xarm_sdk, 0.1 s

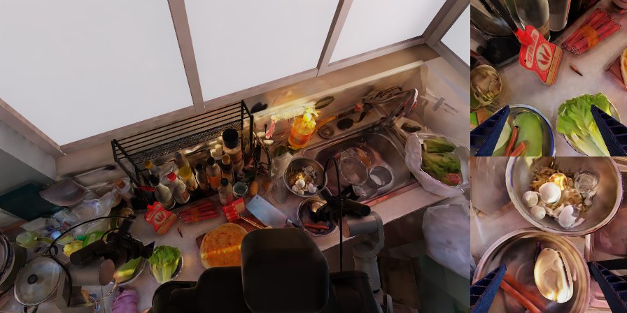R 350 -312 116, 55 17 -82, 46 -88 12, 103. L 237 417 202, 51 -20 -84, -40 -92 -2, 103. Camera 40 55 1202, 46 -1 -89, -5 -100 -2
right.set_servo_cartesian([350.2, -312.5, 115.5, 171.5, -33.9, 32.0])
right.set_gripper_position(850)
left.set_servo_cartesian([237.2, 417.2, 202.0, -178.4, -33.1, -24.5])
left.set_gripper_position(850)

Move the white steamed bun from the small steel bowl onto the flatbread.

right.set_servo_cartesian([316.7, -343.5, 102.9, 172.6, -28.6, 36.4])
